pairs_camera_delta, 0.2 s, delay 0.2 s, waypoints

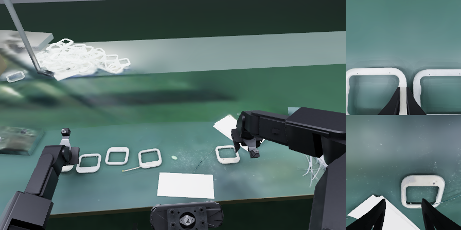R 274 136 975, 1 72 69, -100 6 -5, 49. L -410 177 1013, -4 26 96, 100 -4 5, 8. Camera 858, -1 -72 -69

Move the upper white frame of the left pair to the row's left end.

R: position x=+1 y=+0 z=-1 rotation rx=+0.0 ry=+0.2 rz=+0.1 grip=+1 | L: position x=+0 y=+10 z=+3 rotation rx=-1.2 ry=+0.1 rz=-0.9 grip=-8
